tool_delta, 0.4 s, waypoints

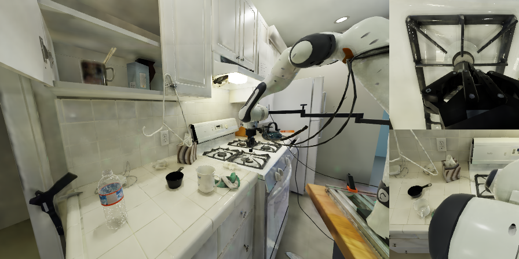R 402 307 891, 3 100 -2, -66 1 -75, 3. Camera 376, 0 15 99, 100 3 0

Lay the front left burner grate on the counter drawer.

R489490532499496500501
